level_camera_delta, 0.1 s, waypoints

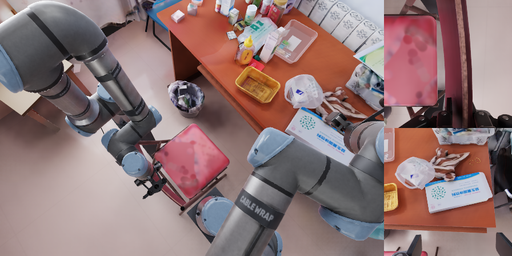R 410 560 187, 36 87 35, 66 3 -75, 88. L -181 1026 152, 2 100 2, -76 3 -65, 20. Camera 1779, 0 94 35, 100 0 0

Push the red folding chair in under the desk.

L520500515500499499500
